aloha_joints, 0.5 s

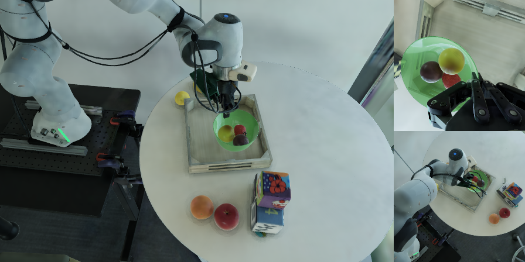R joints 2 16 3 -123 -15 142 -11, 586 34 105, 7 -15 -99, -49 86 -17, 4. Camera 558 -606 872, -7 58 -81, 99 11 0
[0.043, 0.276, 0.055, -2.139, -0.258, 2.478, -0.197, 0.04]

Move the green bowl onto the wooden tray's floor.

[0.051, 0.385, 0.040, -2.063, -0.297, 2.521, -0.181, 0.00]
